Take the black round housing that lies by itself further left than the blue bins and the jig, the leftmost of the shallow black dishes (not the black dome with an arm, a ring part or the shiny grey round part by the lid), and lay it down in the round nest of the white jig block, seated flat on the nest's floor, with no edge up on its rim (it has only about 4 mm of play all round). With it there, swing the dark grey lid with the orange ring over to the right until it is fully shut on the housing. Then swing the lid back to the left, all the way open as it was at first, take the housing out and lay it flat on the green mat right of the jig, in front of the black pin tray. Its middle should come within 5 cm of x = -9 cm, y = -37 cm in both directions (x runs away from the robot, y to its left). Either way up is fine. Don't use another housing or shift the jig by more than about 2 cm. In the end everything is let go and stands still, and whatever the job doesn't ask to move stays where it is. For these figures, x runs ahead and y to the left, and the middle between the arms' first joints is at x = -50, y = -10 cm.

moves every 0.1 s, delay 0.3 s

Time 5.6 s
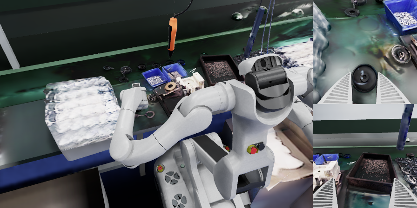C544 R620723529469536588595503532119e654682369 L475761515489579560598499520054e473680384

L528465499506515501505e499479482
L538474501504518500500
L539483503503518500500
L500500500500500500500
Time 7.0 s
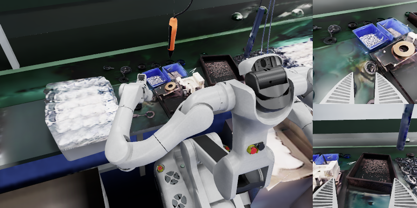C544 R620723529469536588595503532119e654682369 L487739517507570571600498492046e472671375

L487509496497494501506
L490508497497495500514e497493504
L488512495496493500513e495491507
L487511496496493501507
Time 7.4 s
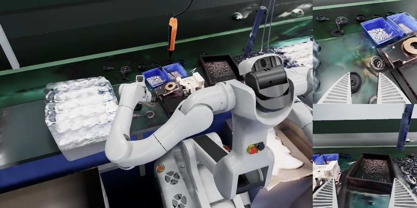C544 R620723529469536588595503532119e654682369 L483744515500574567600498502059e472672378

L491508497497495500500
L493502500499497500500
L495503499499497500509
L495505498498497500509
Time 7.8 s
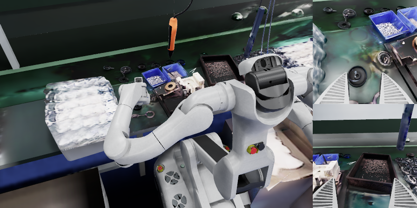C544 R620723529469536588595503532119e654682369 L480748513494577563599499511071e471670380

L495504499499497500505
L494502500499497500500
L496504498498497500500
L494503499499497500500
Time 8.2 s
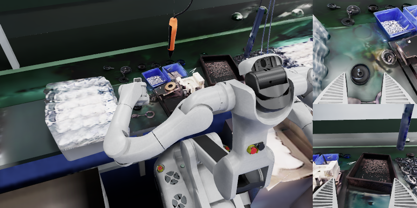C544 R620723529469536588595503532119e654682369 L478750512492579561599499515079e470670381

L496502500
L498502500
hold
hold
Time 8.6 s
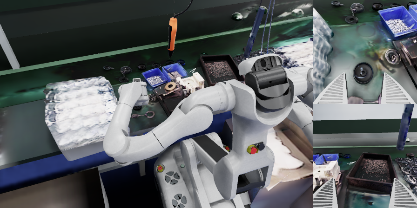C544 R620723529469536588595503532119e654682369 L476751512490580560598499518079e470670382

hold
L498507503
L497513506
L497512509
L497510510500499501500
L496507510
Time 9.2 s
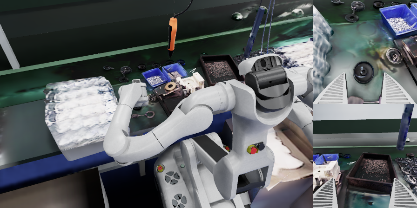C544 R620723529469536588595503532119e654682369 L476754512490580559598499518079e470671383

L495502509
L497502507
L498503505
L498503505
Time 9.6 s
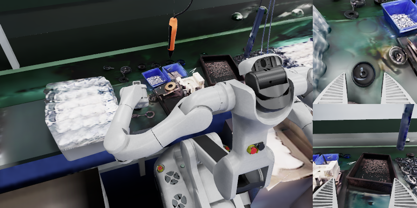C544 R620723529469536588595503532119e654682369 L475759515489580559598500519079e469672386

L499503505
L499503505
L498503505
L499501503500500500466
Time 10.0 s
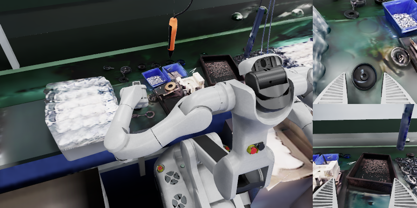C544 R620723529469536588595503532119e654682369 L475761516489580559598500519079e469673388

L499499502500500500466
L499499501500500500485
L500500500500500499492
L501500499500500499492
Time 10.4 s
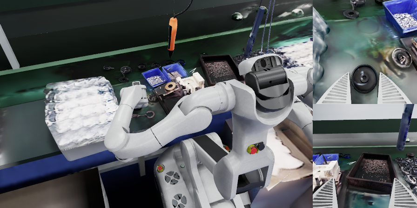C544 R620723529469536588595503532119e654682369 L474762518489580559598500519058e469673389

L500500499500500500492
hold
hold
hold
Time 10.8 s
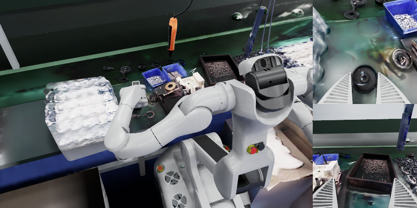C544 R620723529469536588595503532119e654682369 L474761518489580559598499519054e469673389

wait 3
L501489500501501500490
L502478500501503500490
L509466497502507500490
L513455496503509501490
L527466495502514500490e501491488
L538475498502519499490e501494492
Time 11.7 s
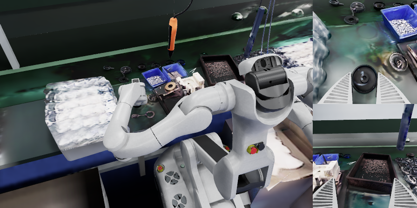C544 R620723529469536588595503532119e654682369 L474754519490578562599499517054e469671387

L538484500503518499490
L536491501502516500490
L528496501501512499490
L527493504502512499490
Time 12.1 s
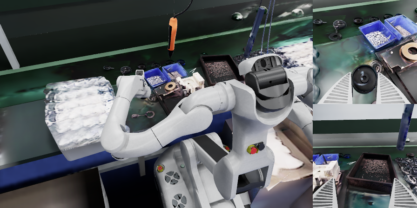C544 R620723529469536588595503532119e654682369 L486739519505575566600498495054e468666383

L532491505503514499490
L526492504503512500490
L526492505502512500490e498501508
L533492505502515500490e497503512
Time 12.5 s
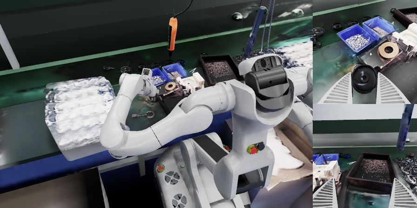C544 R620723529469536588595503532119e654682369 L499736520519573566597497475054e468663384

L526486508504512500490
L525487511503511500490
L530492512501513500490
L526484518503512501490e496508527
